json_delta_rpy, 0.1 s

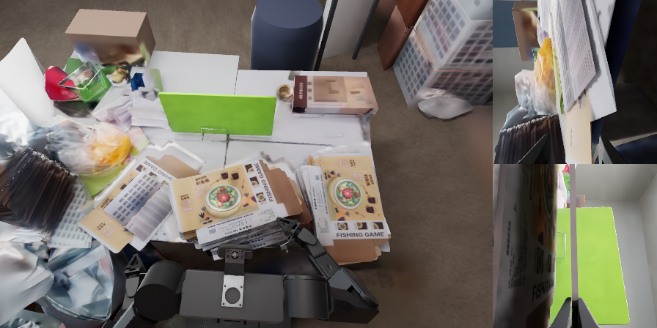R 370 -168 136, 58 82 -1, 0 1 100, 4. L 185 463 52, 94 24 -24, -23 -6 -97, 32. Camera -101 -35 1410, 51 2 -86, 5 -100 1

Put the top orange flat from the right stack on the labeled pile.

{"right": {"grip": 0.00}, "left": {"grip": 0.34}}
